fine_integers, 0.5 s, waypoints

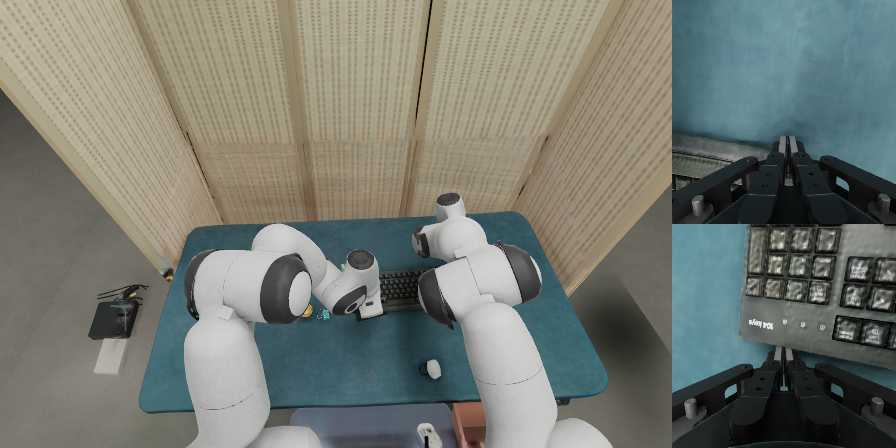R 672 -325 26, -2 -32 -95, -22 93 -31, 1. L 462 17 25, 5 -10 -99, -21 97 -10, 2. Camera -76 73 1077, 66 4 -75, 3 -100 -3
67213,-32475,2581,3292,-30259,4952,126,46176,1664,2540,-3328,30781,-1558,150

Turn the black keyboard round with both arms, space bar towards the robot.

65882,-32072,2699,2966,-30357,4542,18,45936,1944,2697,-2991,30728,-1351,0
